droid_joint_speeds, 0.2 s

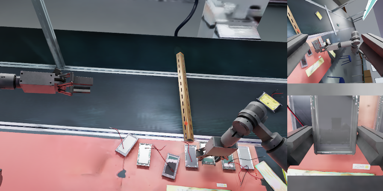R joints 131 -63 -120 -90 45 100 47, 426 -288 64, 14 6 -99, 2 -100 -6, 58. L joints 56 80 -100 -107 -74 82 -32, 481 178 431, 23 -94 -24, -36 -31 88, 72. Camera -18 -23 998, 64 3 -77, 7 -100 2

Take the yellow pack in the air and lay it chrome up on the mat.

[-0.01, 0.13, -0.19, -0.13, -0.07, -0.07, 0.19, 0.39, 0.00, 0.00, 0.00, 0.00, 0.00, 0.00, 0.00, 0.00]
